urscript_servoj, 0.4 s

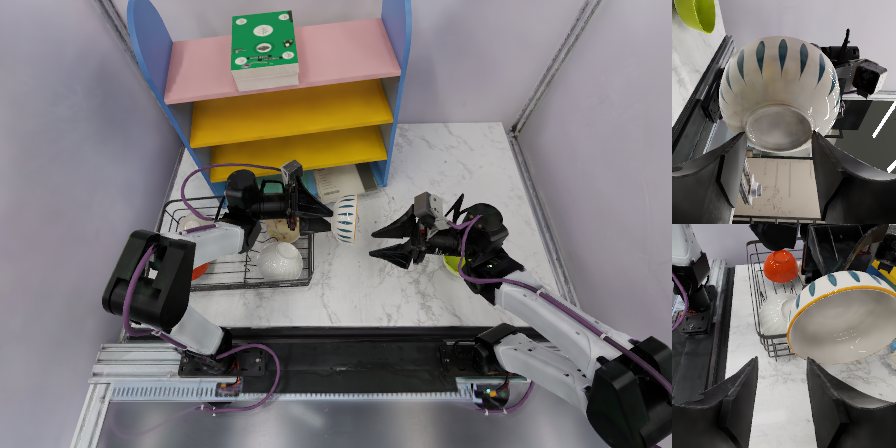R joints 25 58 28 29 -57 -1, 195 -51 244, 12 99 0, 99 -12 -1, 39. L joints -16 92 40 46 71 -84, 267 54 226, 5 -100 -3, 1 -3 100, 53. Camera -109 14 859, 50 3 -87, 0 -100 -3
servoj([0.4353, 1.0142, 0.4808, 0.5060, -1.0003, -0.0111]) # right
rq_move(135) # right
servoj([-0.2731, 1.6092, 0.7044, 0.7963, 1.2426, -1.4600]) # left
rq_move(92) # left

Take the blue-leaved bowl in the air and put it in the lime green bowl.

servoj([0.4366, 1.0114, 0.4797, 0.4952, -0.9946, -0.0155]) # right
rq_move(133) # right
servoj([-0.2822, 1.5817, 0.7243, 0.7767, 1.2668, -1.4833]) # left
rq_move(132) # left
